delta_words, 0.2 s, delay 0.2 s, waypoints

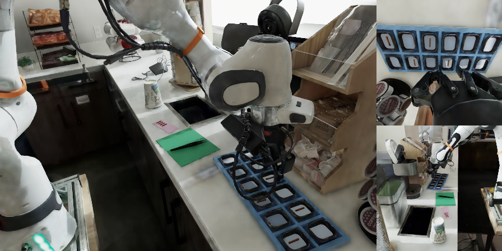R 186 432 496, 13 99 4, -32 0 95, 50. Camera 468, -4 49 87, 100 9 0

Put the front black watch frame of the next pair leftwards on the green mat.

R left 55 up 15 away 20 tipnear 2 tipleft 5 close 1
